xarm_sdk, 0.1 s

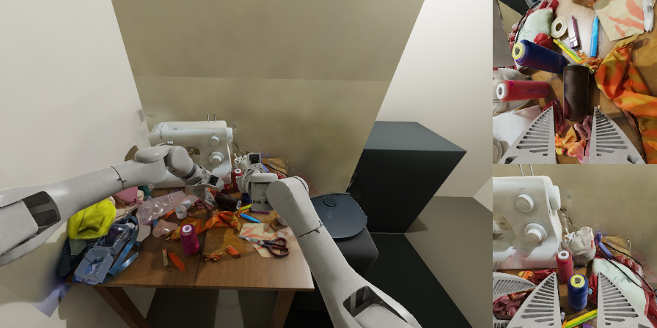R 683 9 150, 82 10 -56, 11 -99 0, 70. L 670 138 58, 41 -30 -86, -81 30 -50, 68. Base. Camera 50 23 661, 82 -1 -57, 0 -100 2
right.set_servo_cartesian([682.7, 9.1, 149.6, -179.5, -56.1, 6.1])
right.set_gripper_position(494)
left.set_servo_cartesian([669.6, 137.8, 58.4, -149.9, -6.7, -114.3])
left.set_gripper_position(484)
base.move(0.0, 0.0, 0.0)

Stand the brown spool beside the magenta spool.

right.set_servo_cartesian([682.7, 9.2, 149.6, -179.7, -56.2, 6.3])
right.set_gripper_position(504)
left.set_servo_cartesian([673.6, 134.4, 48.4, -149.9, -6.8, -114.4])
left.set_gripper_position(480)
